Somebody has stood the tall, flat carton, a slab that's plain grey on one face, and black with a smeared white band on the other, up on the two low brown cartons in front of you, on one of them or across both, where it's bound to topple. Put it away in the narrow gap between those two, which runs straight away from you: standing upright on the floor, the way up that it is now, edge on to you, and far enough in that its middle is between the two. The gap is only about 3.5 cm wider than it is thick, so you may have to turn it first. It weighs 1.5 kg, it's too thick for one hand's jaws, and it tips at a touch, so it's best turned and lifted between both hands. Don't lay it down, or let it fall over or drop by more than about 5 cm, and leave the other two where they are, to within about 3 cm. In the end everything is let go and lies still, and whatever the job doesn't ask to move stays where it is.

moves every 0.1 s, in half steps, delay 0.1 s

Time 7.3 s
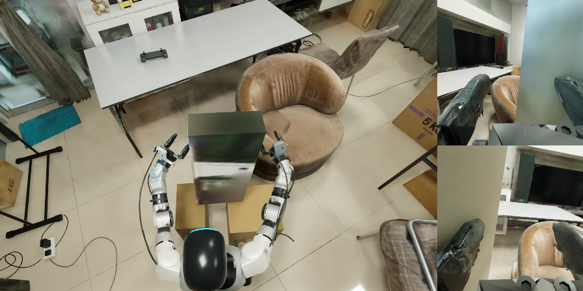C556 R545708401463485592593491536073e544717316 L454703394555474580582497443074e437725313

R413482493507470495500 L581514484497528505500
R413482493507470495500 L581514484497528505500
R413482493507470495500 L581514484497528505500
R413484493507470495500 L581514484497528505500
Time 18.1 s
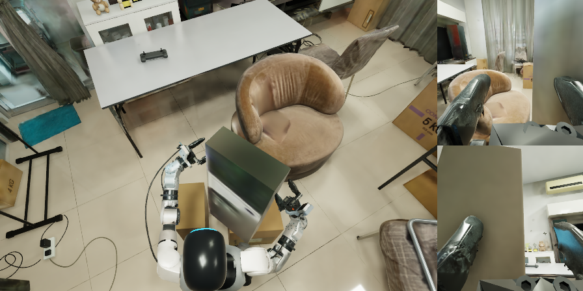C556 R554708340457427553572507569076e545747279 L482705387582484555556504417073e444723316

R474486511498490495500 L578434446517536493500
R473480508499490493500 L578428446517536493500
R477480510498490492500 L582432448517536493500
R480484512498490492500 L585442450514534494500
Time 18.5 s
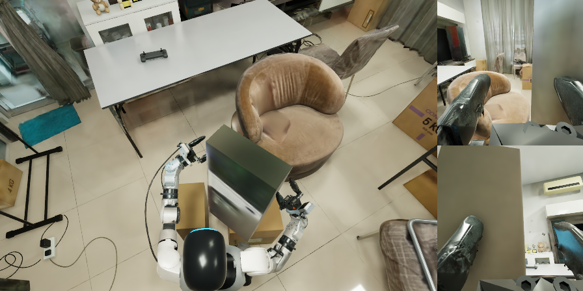C556 R555705340458427554573509568076e546746279 L483701387582483554555505417073e444720317

R484490514498490492500 L589452452514534494500
R485496515497490494500 L592458454516534495500
R485502515497490494500 L592462454516534495500
R484506517498490492500 L592464454517532498500
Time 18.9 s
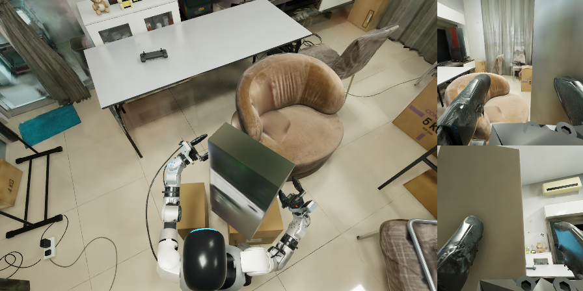C556 R557704341459426554573509567076e547745280 L485700388582482554555503417073e446719317

R484508517498490492500 L591466453519532499500
R483510516496490491500 L591470453518532500500
R479514514496490491500 L589474452518532500500
R477516513497490489500 L584476452518532500500
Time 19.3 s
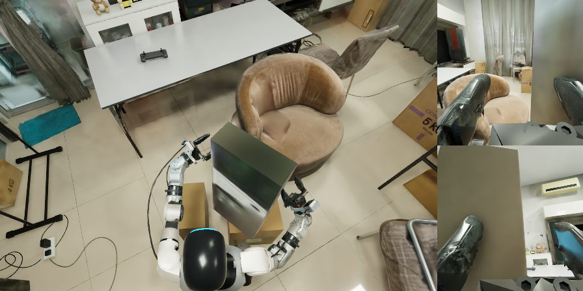C556 R559705342460426554573509567076e548744282 L488702389582481554556503417073e448717318

R473516513497490489500 L581476450517532502500
R471516512497490489500 L577476448515532501500
R469514511497490489500 L575480449514532503500
R468514513496490491500 L574486451512530502500
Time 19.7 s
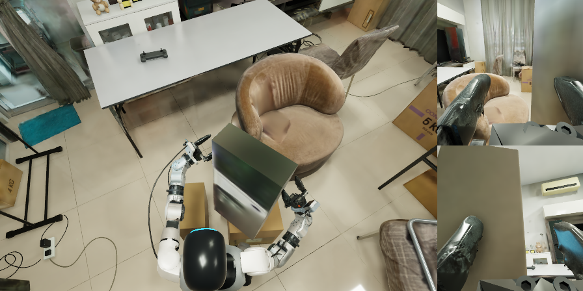C556 R560707342459426554573509568076e549744282 L488704390582481554555503417073e449717318

R468514513496490491500e506496497 L573488452512530504500
R468512513496490491500e506496497 L573484452512530504500
R468512510495490493500 L573488452509530505500
R469514511492490494500 L572492454509530505500
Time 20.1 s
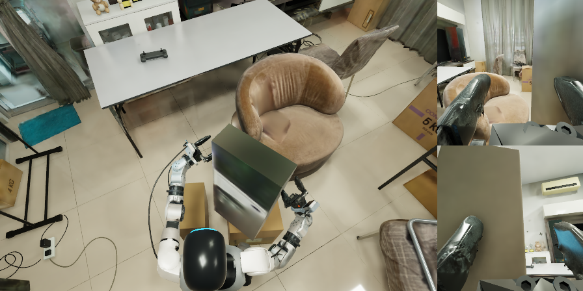C556 R560708342459427554574508567076e549743282 L488705390582481554556503417073e449717318

R469514511492488494500 L572496454506530506500
R468516513492488494500 L571500456504530505500
R469514511492488494500 L573498455506530506500
R469514511492488494500 L573498455506530506500
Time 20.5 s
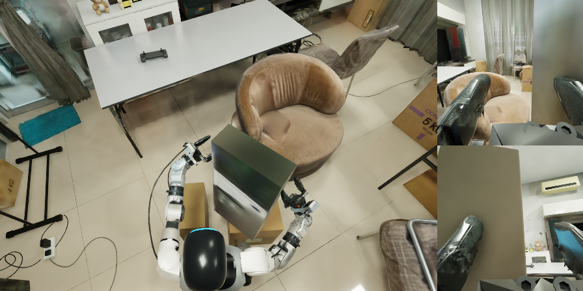C556 R560708343459427555574509567076e549743281 L488706390582481555556503417073e449718318

R469514511492490494500 L573496455506530506500
R470512509494490494500 L574496453506530506500
R470512509495490493500 L574496453504530505500
R470512509495488493500 L574496453504530505500
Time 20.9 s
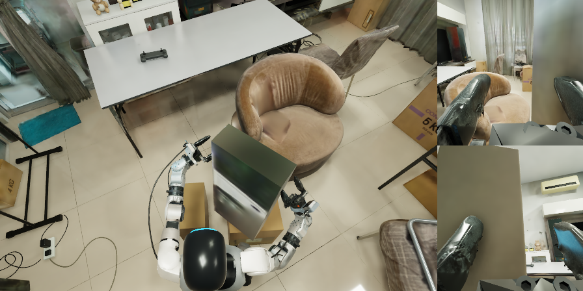C556 R560708343459427555574509567076e549744281 L488706390581481555556504418073e449718318

R470512509495488493500 L573496455504532505500
R470512509494488494500 L573496455506532506500
R469512511492490494500 L573496455506532506500
R470512509493488492500 L572496454506530506500
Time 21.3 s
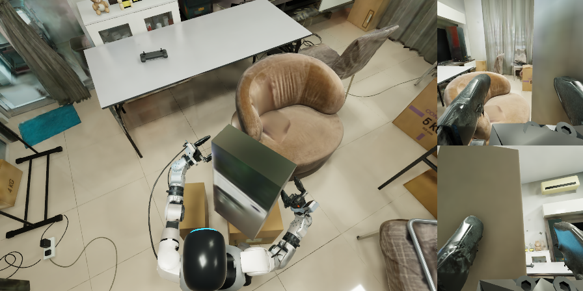C556 R560708343459427555574509567076e549744281 L488706390582482555556504417073e449718318

R470512509495490493500 L574496453504530505500
R470512509495490493500 L574494453504530505500
R472512510495490493500 L573494455504530505500
R470512509494488494500 L573496455506530506500
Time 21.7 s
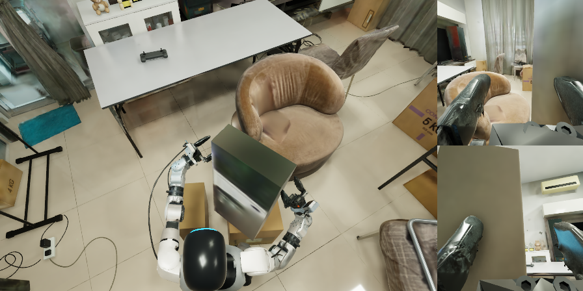C556 R560708343459427555574509567076e549743281 L488706390582482555556503417073e448718318

R469512511494488494500 L574494453507532504500
R473512508494490494500 L564498457504528505500
R475510505493492496500 L554504458503526504500
R473510499495494497500 L545504458501524503500
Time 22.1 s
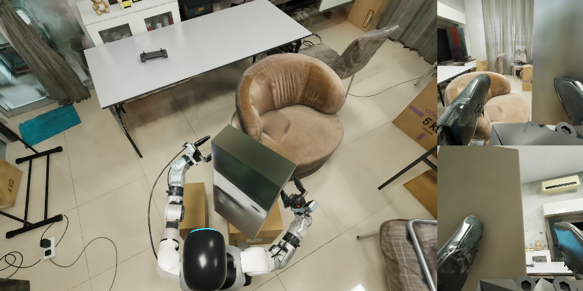C556 R560708342458427555574509567076e549744281 L487706389582482555556504417073e448719318

R473510495495494497500 L538506459501520503500
R472510492496494498500 L532506460499518502500
R475510491496496498500 L527508462499516502500
R476510490 L522508467499514502500
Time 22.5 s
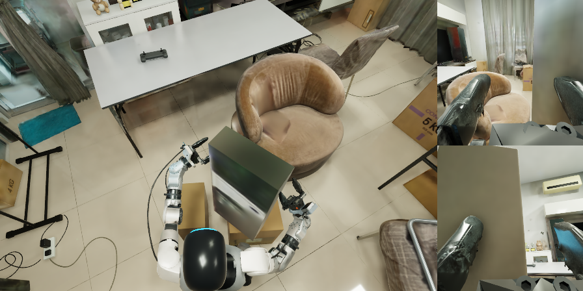C556 R557708340458427554573508568076e548745278 L485706387581482555557504418073e445723316

R479508489 L516510470499512502500
R485508490496498500500 L512510477497508501500
R489506490496500503500 L507510483497506501500
R498506492 L503512495495502502500
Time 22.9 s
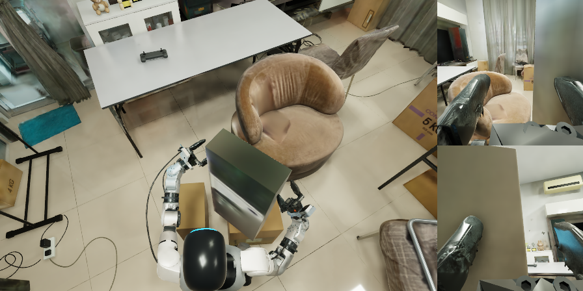C556 R555708338458427554573509568076e547746276 L482706385581482556558505418074e444726314

R504506493499500502500 L497512501495500502500
R514504487 L490506511
R525502479 L484502517
R541500479498504504500 L466492521501494498500
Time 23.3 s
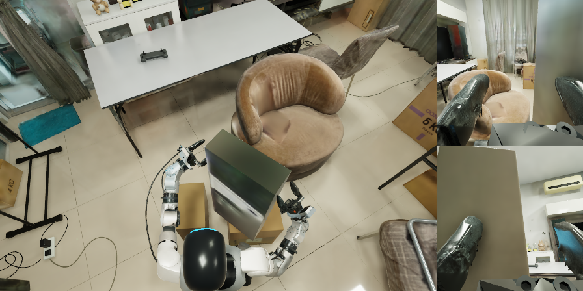C556 R556708337458427554572509569076e547746275 L482707386582484555557504418076e443726315

R551498481498508508500 L450482521506486494500
R556496496494508511500 L447462510515480490500
R558492510493508510500e529478504 L449444502519478485500
R545494513494506508500 L464448495518482487500
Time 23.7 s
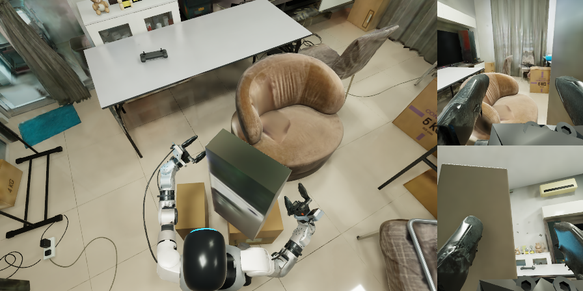C556 R565705335462426555574512566076e551743276 L473701389575476562565506424076e441724315

R539496525490504506500 L470444484519482485500
R537494538486500506500 L470440475520480483500
R531496535486500504500 L476448476517484484500
R528500537485502503500 L479446471517482484500
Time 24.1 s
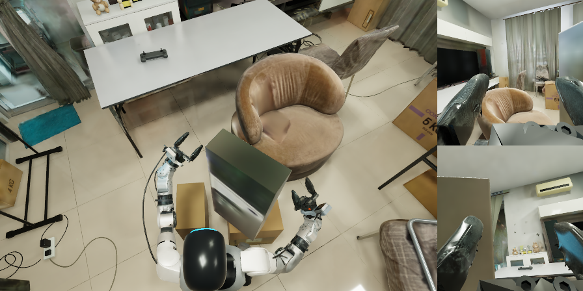C556 R570703339464427558574515566076e555739279 L468692386566463566573509432076e440728313

R524498544484502501500 L476446465517478484500
R521496543485502499500 L478450464516480486500
R510502546482500495500 L477450458515480488500
R501502550480498491500 L474452455514476487500
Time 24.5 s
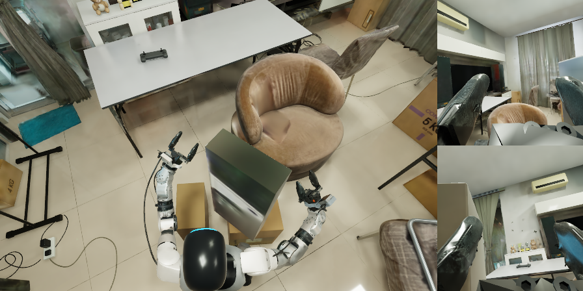C556 R574699347465430562574520565076e558734285 L463681379552449569583509444076e440732310

R497502548481498490500 L478460457513478489500
R493504548481500488500 L491464448514480491500
R488504553481500485500 L501468442514478494500
R485502553482500483500 L509470437516476495500
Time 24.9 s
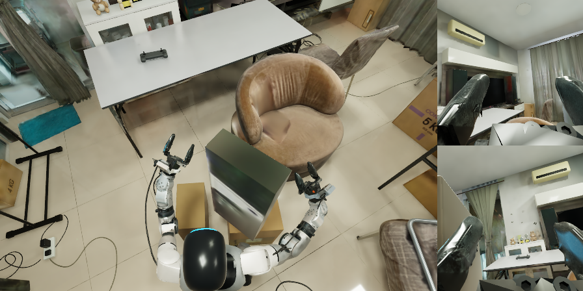C556 R572697355459436565574520565076e560729290 L460673371540440569589508455076e441735309

R484506552480500483500 L527488440512480502500
R482508551479500480500 L544508442508482506500
R480506551479502480500 L553518442507482508500
R486512535483502484500 L541516461505488507500
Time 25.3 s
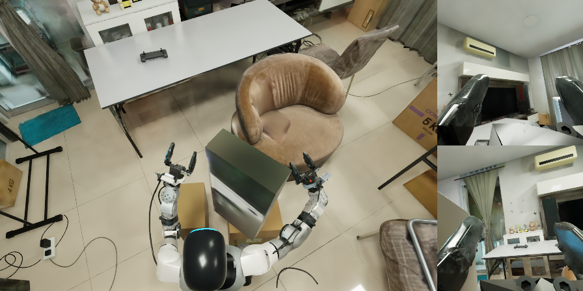C556 R568694364452446569575517564076e560722296 L464670359532433568594511467076e443740306

R480514533485500485500 L541524465505490507500
R472508535486498484500 L544534464503490506500
R465504540486498479500 L557538453505490507500
R477510531488498485500 L542526463505492507500
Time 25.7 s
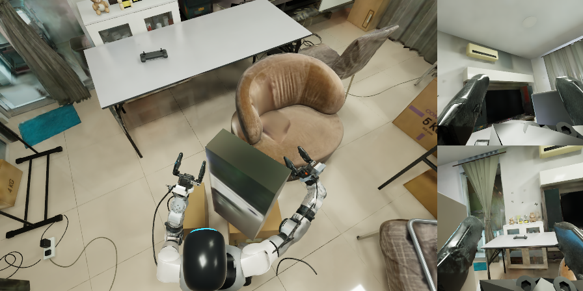C556 R562692370445456571575513565077e559718301 L473674350531432566595517473076e445744301

R472514528488496485500 L544530469503496506500
R466512525489494483500 L546538472503498506500
R460508524490494481500 L551542473502500508500
R465512522490494485500 L545536474503500506500
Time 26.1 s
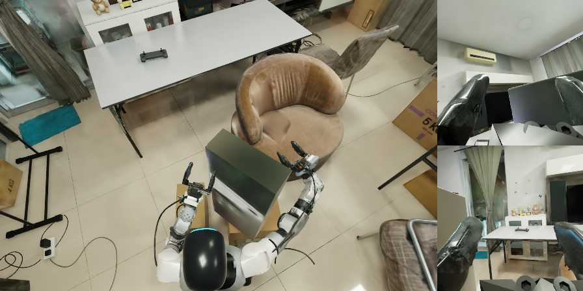C556 R556692375439464571573509567077e557714305 L481679344534431564594522475076e446748297

R481512515491496491500 L528524485
R479512509493494492500 L523522492498500504500
R474514507493492492500 L523522499
R470510505496492491500 L523524499496500503500
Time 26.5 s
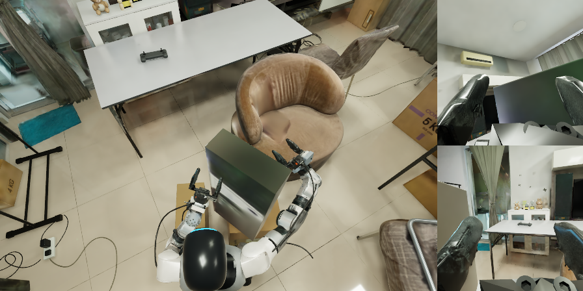C556 R553692377436468570572507569077e556712306 L486681341536431562593525474076e447749294

R472508506498492492500 L521522502
R477506506497494494500 L517522502496500503500
R479508505496494495500 L515520501
R480508503496494495500 L515520501496500503500
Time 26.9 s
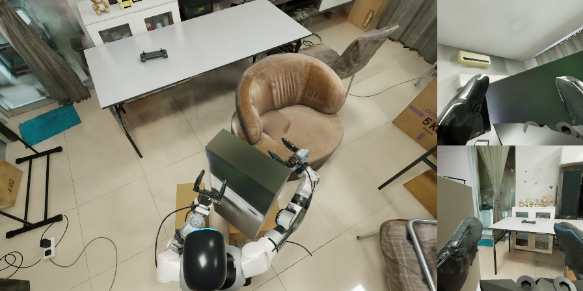C556 R549692377432471567569505572077e556712307 L489683340538431562593526473076e447750294

R480508503497494494500 L514518503
R482506504497494494500 L512516504
R486508504 L507514504
R494510503 L503512504
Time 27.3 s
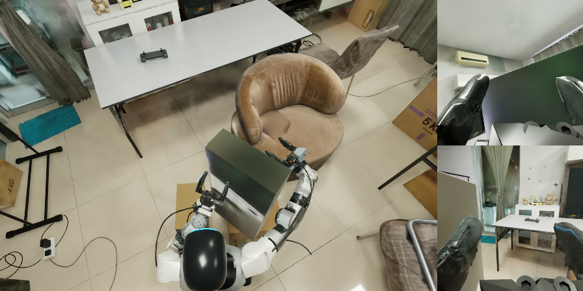C556 R546692377429474565567504574077e555711308 L492685339539432562592527472076e448750293

R496510503 L500510504
R498510504 L499510506
R498510504 L499510506
R498510504 L499510506
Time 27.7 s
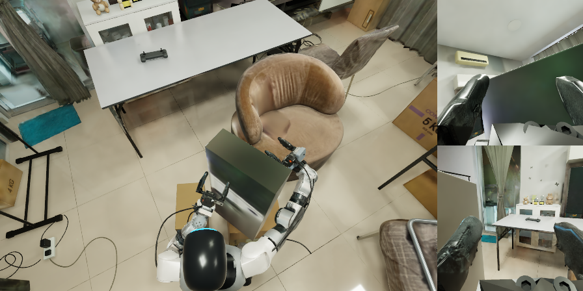C556 R546692377429474565566504575077e555711308 L492685339539432562592527472076e448750293

R497506501 L500506504
hold
hold
hold
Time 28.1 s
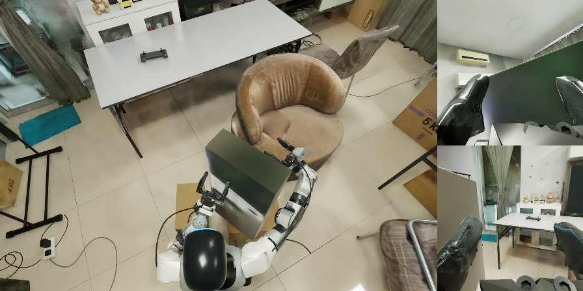C556 R545693377428475565566504575077e555711308 L492686340538432563592527472076e448750292

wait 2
R482498495503494499500 L504502505501500503500
R462494491505486496500 L510504507500500504500
R447488485508480493500 L513504509499500506500
R443486483508476493500 L516504508499500506500
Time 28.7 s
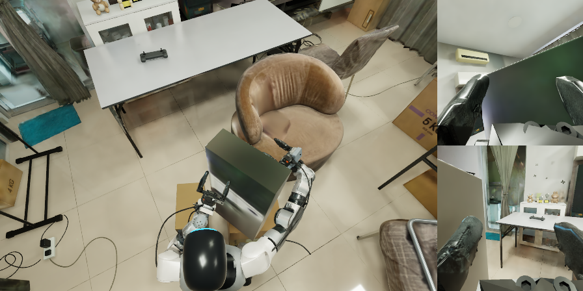C556 R540693376424476560562501579077e554712309 L493687341539433563592528472076e448750293

R446486483508476493500 L515504510499498506500
R450488483506478492500 L514504512499498506500
R456492481506482494500 L513504509
R457494482506484494500 L511504508500498504500
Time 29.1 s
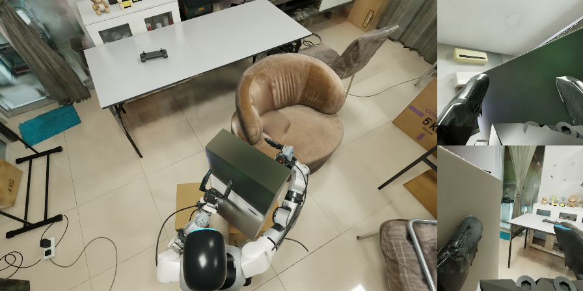C556 R532691374416478549551496586077e553713310 L495688343541435564591531473076e449750294

R462492478506482497500 L510506512499498506500
R469490477507482499500 L510508515497498505500
R479490480506486501500 L508508511
R475488475506482501500 L508514515494498506500
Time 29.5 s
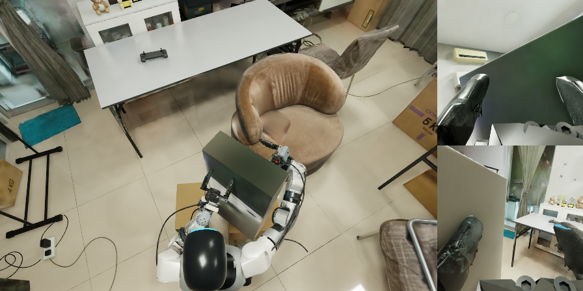C556 R528691372413479545547493588076e553713310 L496688344541436565591532474076e449749295

R470488471506480501500 L510516519492498507500
R469486468508478502500 L512518520491498509500
R471486469508478502500 L513518518491500509500
R467484464509474500500 L515522519490500511500
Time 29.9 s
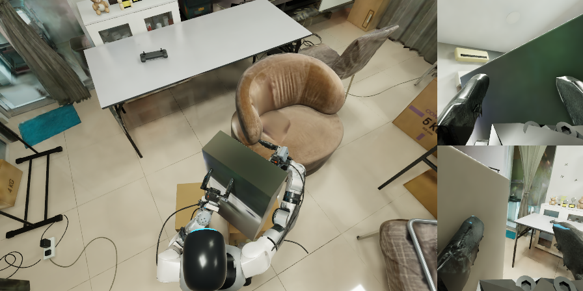C556 R528691372413479545547494588074e553714309 L496688344540436565592531475076e450749295

R463484462511472501500 L517526520489500512500
R461482459511468501500 L517528523486500513500
R458482455513466500500e499492502 L518532525486500513500
R460482456512468499500e502492501 L516530525486500513500
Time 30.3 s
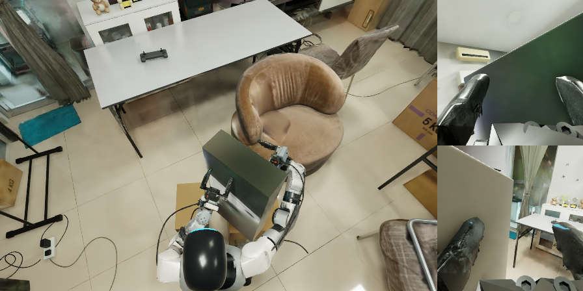C556 R527691371412478543545494589073e553714309 L495688345539436566592531476075e450749295

R461482459511470501500 L517530523486502513500
R460482461511470501505 L517530523486502513500
R462482462511470501505 L518530521488502514500
R462482460511472501505 L521530520488502514500
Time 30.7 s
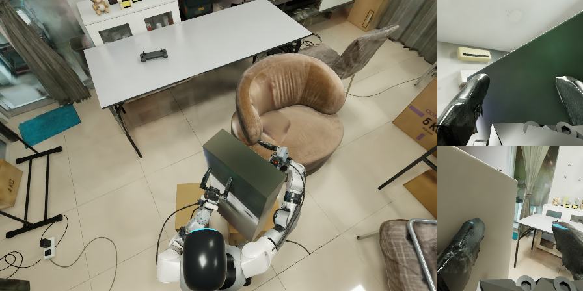C556 R527691371412479543545494589072e554713309 L495688345538436566592531477075e450749295

R462482460511472501505 L521530520486502513500
R462480460511470501505 L521530520486502513500
R462482462511470501505 L521530520488502514500
R463482462511470501505 L522530518488502514500
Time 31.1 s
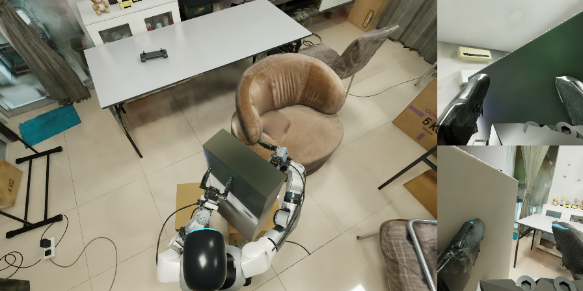C556 R527691371412478543545494589072e554713308 L495688345538436567592530477075e450749295

R463482462512472499505 L522530518488502514500
R463482462512472499505 L521530520488502514500
R464474461515472501505 L519526519486502513500
R464466461518472505505 L517520518487500511500
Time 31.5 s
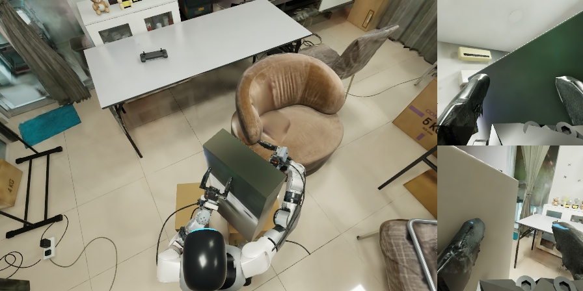C556 R527691371412478543545494589072e554713309 L495688345538436567592530477075e450749295

R462450469521476507505 L512506524490498511500
R459434478524478510505 L507490529494498506500
R451426490525484513505 L501482541497498505500
R444424495527488517505 L501480546498500504500
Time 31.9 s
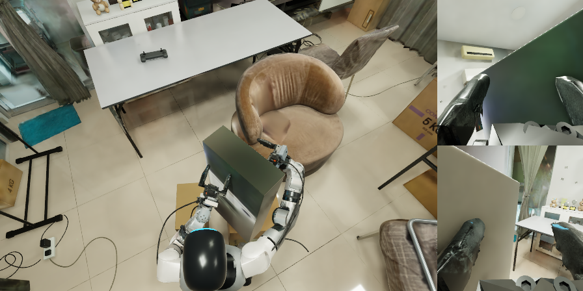C556 R526688374414474544547494588072e552713310 L492685349534435568594530482075e451747298

R438428494526494518505 L498482551495500504500
R431422489527496521505 L495478547495502502500
R423414475529492522505 L496470537494510499500
R417414465528486524505 L500466525491518495500
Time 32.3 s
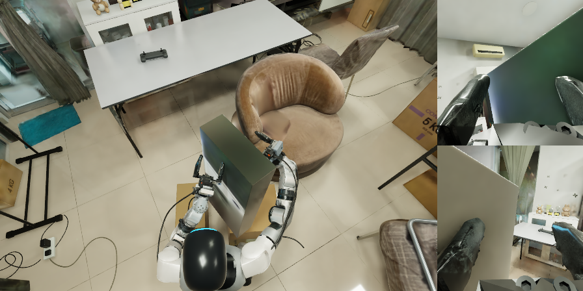C556 R523685380423467554559496581072e550714312 L486681358526435572596527490075e451744302

R413418451529478518505 L504466514486528497500
R410422443529472513505 L509464505486536497500
R408430431532468512505 L513466493488542498500
R405438423532464512505 L513466484490544497500
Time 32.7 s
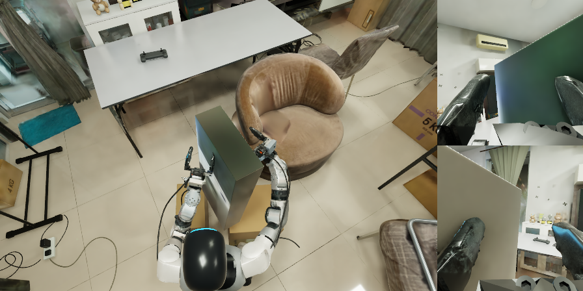C556 R515679382430457557563499577072e547719313 L476676364523441577597516484074e451741305

R406446416535462512505 L517470473495544497500
R408456413533462511505 L520472467499546497500
R411464412532464508505 L526476464503546499500
R413470413528466506505 L530476460507544499500
